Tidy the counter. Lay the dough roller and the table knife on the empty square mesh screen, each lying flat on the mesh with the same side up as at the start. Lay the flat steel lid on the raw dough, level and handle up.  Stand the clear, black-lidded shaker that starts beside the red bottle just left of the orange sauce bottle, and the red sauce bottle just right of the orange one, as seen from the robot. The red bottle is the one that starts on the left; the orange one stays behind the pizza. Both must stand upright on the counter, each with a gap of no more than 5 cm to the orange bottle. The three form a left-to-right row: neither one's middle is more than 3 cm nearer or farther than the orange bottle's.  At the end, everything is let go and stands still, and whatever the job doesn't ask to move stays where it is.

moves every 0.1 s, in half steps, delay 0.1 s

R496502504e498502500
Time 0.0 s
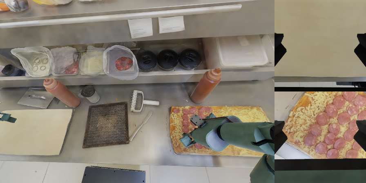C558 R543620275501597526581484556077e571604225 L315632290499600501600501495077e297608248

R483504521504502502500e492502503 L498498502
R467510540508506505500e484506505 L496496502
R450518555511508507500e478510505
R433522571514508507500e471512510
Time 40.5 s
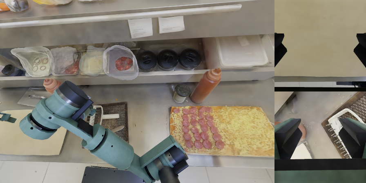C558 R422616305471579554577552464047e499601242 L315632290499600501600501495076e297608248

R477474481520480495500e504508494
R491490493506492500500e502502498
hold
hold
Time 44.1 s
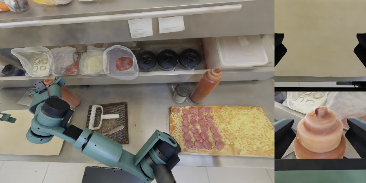C558 R381599328445535576581500559062e497600244 L315632290499600501600501495076e297608248

R496500502500500500460
R498500500500500500460e495506490
R500500500500500500460e495506492
R500500498500500502460
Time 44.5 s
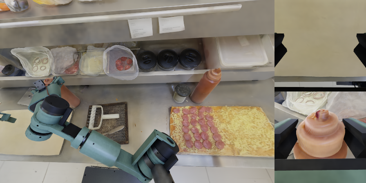C558 R380599328445535576581500559052e495599244 L315632290499600501600501495076e297608248

R500500500500500500460
R500498500500500500460
R502488496
R504480496
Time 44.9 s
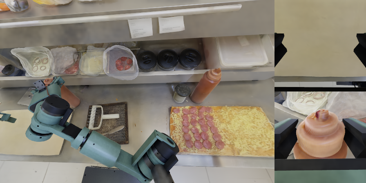C558 R380599328445535576581500559052e495599243 L315632290499600501600501495076e297608248

R504476494
R504472494
R504472494
R504470494
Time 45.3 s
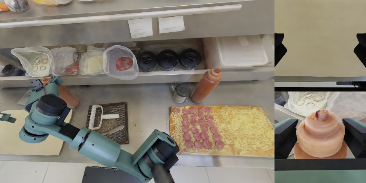C558 R381595327445536575581501559052e495599244 L315632290499600501600501495076e297608248

R504470494
R504472494e492500495
R502482496e491504493
R500494498
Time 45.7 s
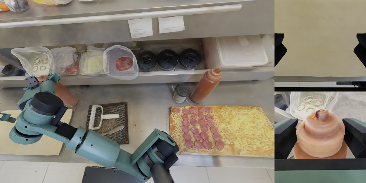C558 R382590326445536576581500559052e494598245 L315632290499600501600501495076e297608248

hold
R500496500
R500494500
hold
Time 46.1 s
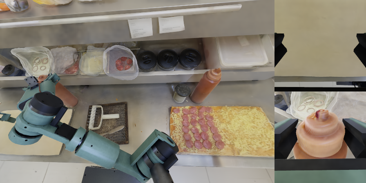C558 R382589325445536576581501559052e494598244 L315632290499600501600501495076e297608248

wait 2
R506496500e504502500
R526490496492498503490e512506499
R552480493484494505490e526512498
R575466487484490507490e538516497
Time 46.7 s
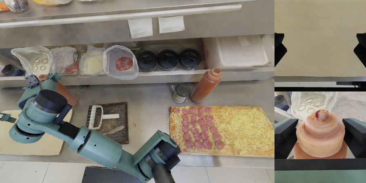C558 R386587324443538573580504560052e496599244 L315632290499600501600501495076e297608248

R595452478487484509490e548520495
R612440469491480509490e554522492
R623430458497478508490e558520492
R629424447507476508490e562520492
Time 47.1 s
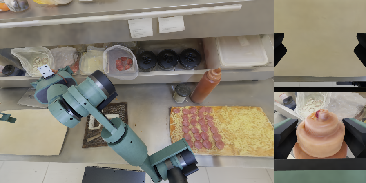C558 R407575319432539562571511570052e506603243 L315632290499600501600501495076e297608248

R630428441516476505490e563518490
R622440438522480501490e557516488
R604454441522484497490e547512491
R575470453518488495490e538506494
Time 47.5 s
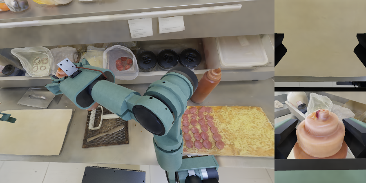C558 R434560306422530554558503582052e518607241 L315632290499600501600501495076e297608248

R544482469512492497490e522504497
R515494489e510502497
hold
hold
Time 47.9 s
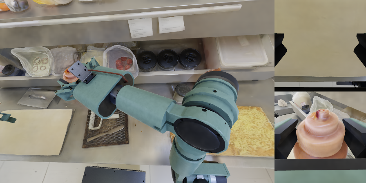C558 R442557301420528553554496584052e523608240 L315632290499600501600501495076e297608248

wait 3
R518510507496504500490e512506493
R570536529490510503490e542518475
R638570551484520503490e583534448
R702598559476530504490e617540420
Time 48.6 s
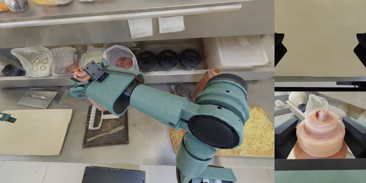C558 R453562305422529555558501581052e530610235 L315632290499600501600501495076e297608248

R754612547474536504490e643534394
R792606525478540501490e662520373
R810586494482542497490e665496359
R808554464485540491490e663468357
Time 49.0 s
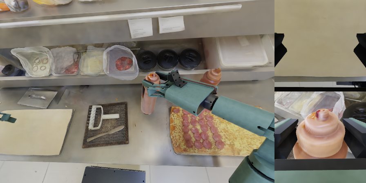C558 R509583313439538569578513561052e560614213 L315632290499600501600501495076e297608248

R781518443489536489490e647444364
R740484438495530486490e626430379
R687462444499522486490e600426403
R627460456499514488490e572436433
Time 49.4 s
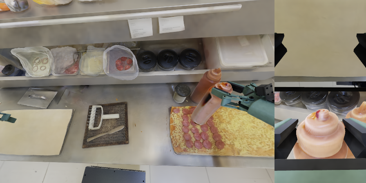C558 R566584302462546580592508539052e588604187 L315632290499600501600501495076e297608248

R570472473499506492490e542458463
R523490490e515484487
hold
hold
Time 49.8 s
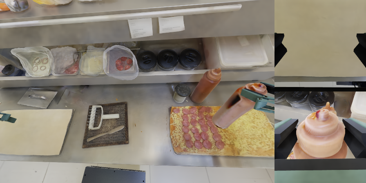C558 R580579298468548582594503535052e597596179 L315632290499600501600501495076e297608248

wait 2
R513500517502504502490e495506508
R550506563512512503490e480522529
R585520607520518503490e461536551
R594540620518520503490e454538565
